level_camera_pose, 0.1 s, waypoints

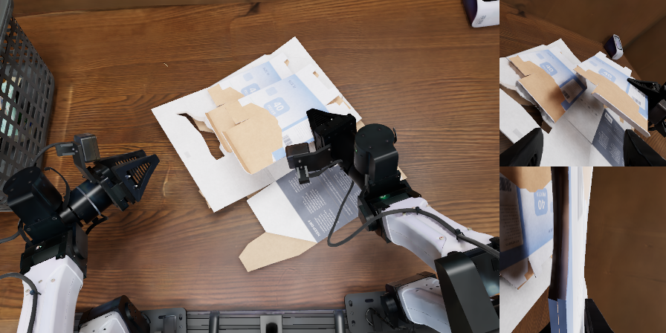R 69 727 355, -49 30 82, -15 -95 26, 7. L -232 676 255, 68 21 70, 64 -65 -42, 51. Camera 870, -7 94 33, 100 7 0
R517682339451530582485405526007 L442669314568521570564435458051

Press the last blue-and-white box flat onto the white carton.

R516681340450529581485404525000 L442669314568522570564435458050
